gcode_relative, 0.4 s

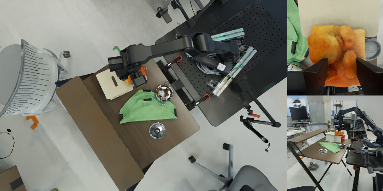R 468 -179 145, 11 0 -99, -12 -99 -1, 36. Camera 505 -14 985, -2 -4 -100, -85 53 0

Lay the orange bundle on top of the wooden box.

G91 G1 X33.8 Y-6.7 Z39.0 A-1.7 B-13.8 C0.0 S24.9
